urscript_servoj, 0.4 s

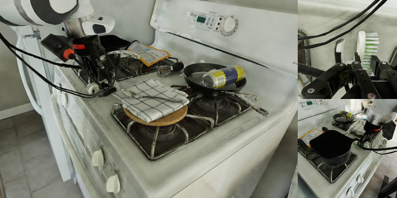R joints 25 -9 -5 -147 -10 148 25, 458 158 50, 19 0 -98, -4 100 -1, 23. Camera 228 -377 351, 54 65 -53, 79 -62 4
servoj([0.4281, -0.1655, -0.0830, -2.5680, -0.1794, 2.5900, 0.4308])
rq_move(190)

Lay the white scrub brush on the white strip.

servoj([0.4198, -0.1306, -0.0883, -2.5678, -0.1860, 2.6437, 0.4367])
rq_move(149)
